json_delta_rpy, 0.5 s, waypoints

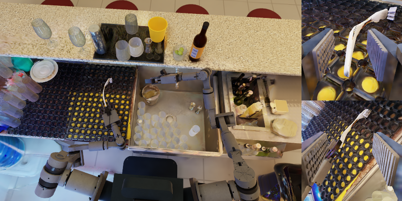R 565 35 634, 15 83 -53, 62 -50 -61, 49. L 482 338 422, 83 48 -29, 50 -87 1, 35. Camera 20 -3 1602, 39 2 -92, 7 -100 1

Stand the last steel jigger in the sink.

{"right": {"position": {"x": 153.1, "y": -7.4, "z": 80.0}, "rotation": {"roll": -18.1, "pitch": -28.1, "yaw": -1.9}, "grip": 0.62}, "left": {"position": {"x": -0.1, "y": -0.2, "z": 0.0}}}
